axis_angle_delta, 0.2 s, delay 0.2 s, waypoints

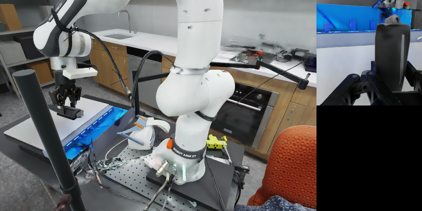R 507 98 220, -10 26 -96, -6 96 27, 47. Camera -124 478 634, 40 -75 -53, -88 -47 0

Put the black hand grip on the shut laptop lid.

position: 4.8 4.7 -0.8; rotation: 0.38 -0.12 -0.91 1.0; gripper: 0.6
